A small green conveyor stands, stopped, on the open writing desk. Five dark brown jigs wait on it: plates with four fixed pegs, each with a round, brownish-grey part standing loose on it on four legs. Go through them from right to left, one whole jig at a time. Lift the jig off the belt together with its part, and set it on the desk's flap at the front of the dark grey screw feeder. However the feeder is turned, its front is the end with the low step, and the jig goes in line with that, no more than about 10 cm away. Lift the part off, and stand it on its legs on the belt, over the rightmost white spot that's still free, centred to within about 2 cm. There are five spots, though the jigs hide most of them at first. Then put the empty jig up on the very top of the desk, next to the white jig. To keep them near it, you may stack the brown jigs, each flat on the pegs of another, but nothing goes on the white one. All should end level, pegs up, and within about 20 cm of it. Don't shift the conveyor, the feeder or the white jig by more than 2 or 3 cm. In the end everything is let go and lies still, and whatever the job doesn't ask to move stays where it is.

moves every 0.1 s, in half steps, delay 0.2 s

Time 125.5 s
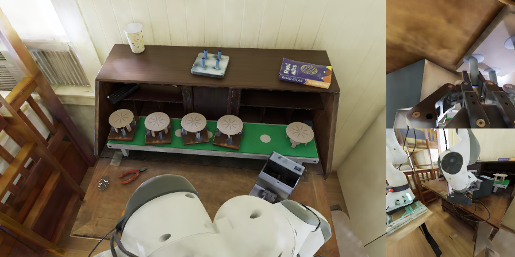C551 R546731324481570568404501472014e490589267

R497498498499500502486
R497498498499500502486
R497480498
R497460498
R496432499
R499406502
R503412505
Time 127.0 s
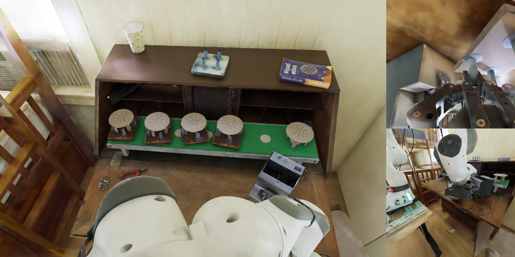C551 R544722323481572567404500472013e482584264

R505492507
R505500504
R503504502
R503506502
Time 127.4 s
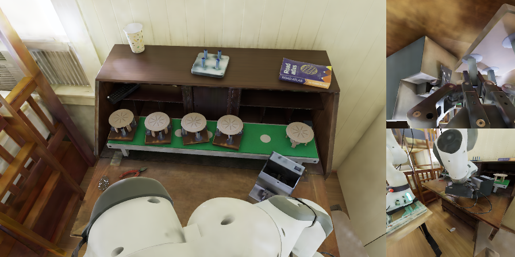C551 R545718324481571568404500472013e481583263

R503506502
R503506502
R504506501
R503508500
R503508500
R503508500
R503506500
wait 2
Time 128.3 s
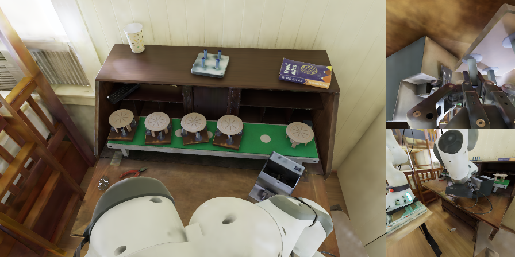C551 R545719324480571568404500472013e481583263

hold
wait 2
R497454500
R497410500
R494368501
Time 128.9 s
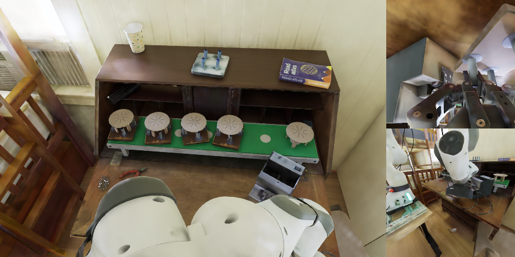C551 R545719324480571568404500472013e481583263

R492338501
R484326498
R478326495501500498490
R472334493
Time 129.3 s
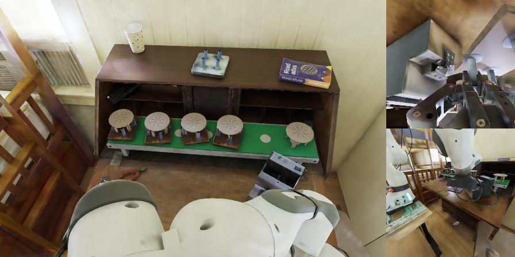C551 R547705325479571567404499471013e474580260

R468342492
R469344494500500500490
R471346495
R471344498501498498490
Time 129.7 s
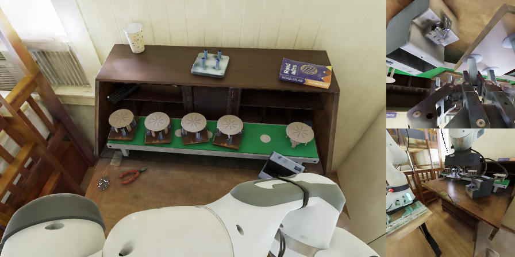C551 R544682325478571567405500469013e459576253

R473344499
R470346502501498498490
R470346502501496498490
R468348505
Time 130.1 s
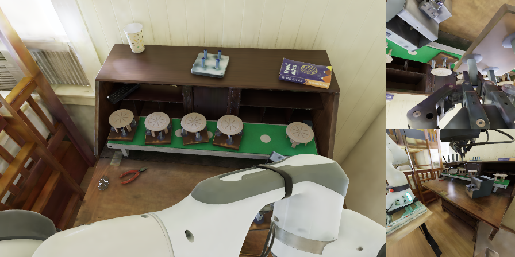C551 R539661325476571567406499467013e447575248

R467350510501496498490
R464352513501496498490
R461352517501494498490
R456356524501492498490
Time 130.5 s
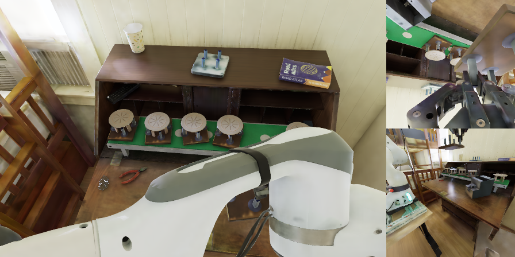C551 R533639325473571566407499463013e439575245

R451358533501492498490
R445364541501492498490
R441368548501492498490
R435376556501490498490
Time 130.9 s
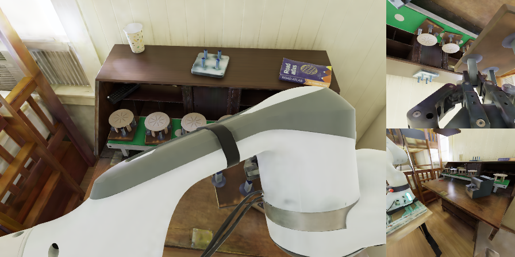C551 R525619327470571564409499458013e434576243

R430380562501490498490
R426392574501490498490
R422400586504490498490
R427422592506494499490
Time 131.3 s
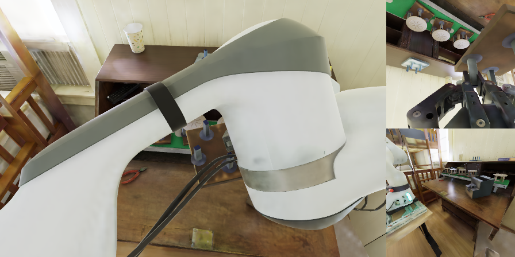C551 R513603332466572561412499452013e431576241

R434438593507496501490
R444450590508496503490
R453462595509498502490
R458470602510502503490
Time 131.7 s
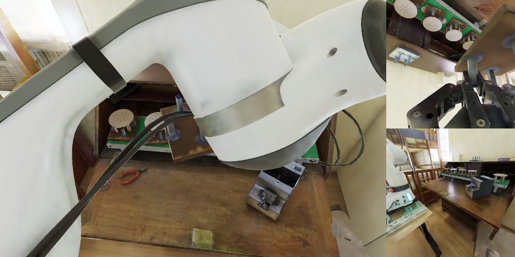C551 R500593341464574557415499448013e429577241

R462476605512504502490
R467484612512506502490
R469490616512506502490
R474496617512508502490
